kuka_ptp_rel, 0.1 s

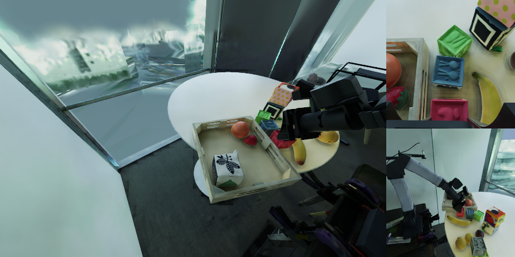R joints 0 88 51 -15 16 19, 356 -34 69, 58 -27 -77, -42 -91 0, 47. Camera 307 422 423, 58 -39 -72, -56 -83 0

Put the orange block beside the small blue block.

PTP_REL {A1 -0.03, A2 0.72, A3 -0.13, A4 0.82, A5 -0.10, A6 -0.18}
GRIP(42.0)
